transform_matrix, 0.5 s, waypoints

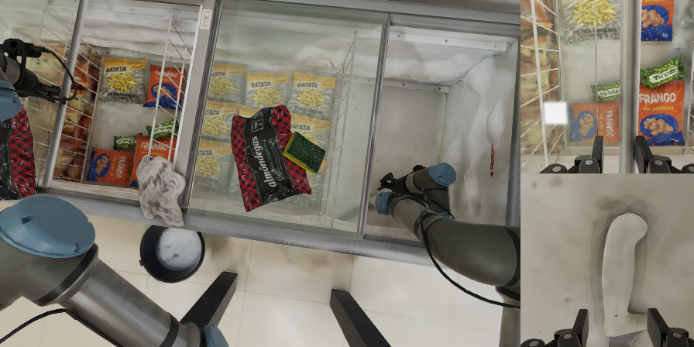R 562 -334 50, -21 24 -95, -77 -64 1, 54. L 677 778 483, -1 0 -100, 0 -100 0, 31. Camera 462 83 1343, 9 7 -99, 14 -99 -6
right matrix: 0.609 -0.765 -0.210 0.562 -0.727 -0.644 0.237 -0.334 -0.317 0.008 -0.948 0.050; gripper: 0.054
left matrix: 1.000 -0.001 -0.007 0.677 -0.001 -1.000 -0.005 0.778 -0.007 0.005 -1.000 0.483; gripper: 0.031

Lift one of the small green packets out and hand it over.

right matrix: 0.633 -0.742 -0.220 0.561 -0.703 -0.670 0.238 -0.336 -0.324 0.004 -0.946 0.017
left matrix: 1.000 -0.001 -0.008 0.676 -0.001 -1.000 -0.006 0.778 -0.008 0.006 -1.000 0.483; gripper: 0.030
